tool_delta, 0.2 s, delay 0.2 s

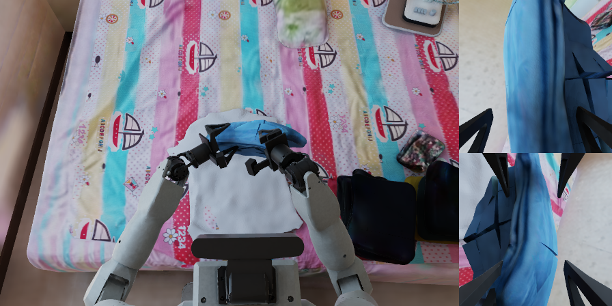R 101 981 479, -38 58 72, -29 -81 50, 64. L -3 1054 530, 83 6 56, 28 81 -51, 89. Camera 1418, -1 91 41, 100 1 0

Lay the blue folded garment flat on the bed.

R499501500500499500459 L500498503500499500431
